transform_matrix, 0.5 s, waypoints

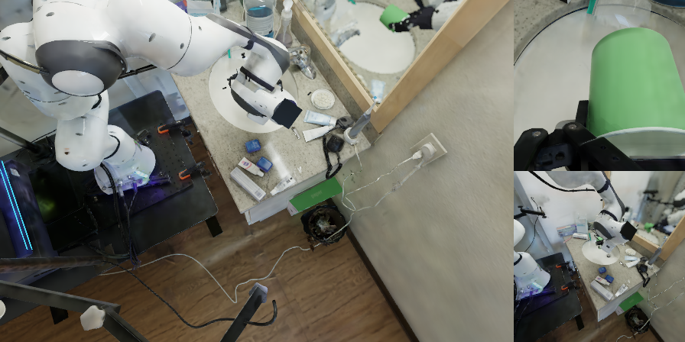R 519 18 108, 14 74 -66, 98 -18 0, 75. Camera 240 -510 957, 14 26 -95, 88 -47 0
matrix: 0.115 0.984 0.137 0.519 0.647 -0.179 0.741 0.018 0.754 0.003 -0.657 0.108; gripper: 0.075

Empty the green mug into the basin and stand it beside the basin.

matrix: 0.120 0.983 0.137 0.517 0.653 -0.183 0.735 0.014 0.748 0.001 -0.664 0.109; gripper: 0.035
